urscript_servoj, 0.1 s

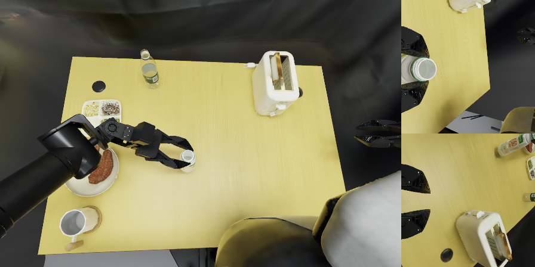R joints 26 -48 -39 -126 -8 36 87, 330 -366 253, 27 59 -76, 91 -43 0, 27. L joints 100 94 65 -110 42 -22 -57, 261 190 210, -19 -84 -50, -97 23 -1, 37. Camera 150 201 866, 28 -7 -96, -2 -100 7
servoj([0.4504, -0.8402, -0.6871, -2.1905, -0.1338, 0.6217, 1.5166]) # right
rq_move(180) # right
servoj([1.7446, 1.6380, 1.1414, -1.9130, 0.7245, -0.3891, -0.9930]) # left
rq_move(154) # left

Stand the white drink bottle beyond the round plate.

rq_move(177) # right
servoj([1.7611, 1.5252, 1.1171, -1.8329, 0.7514, -0.4941, -1.0448]) # left
rq_move(172) # left
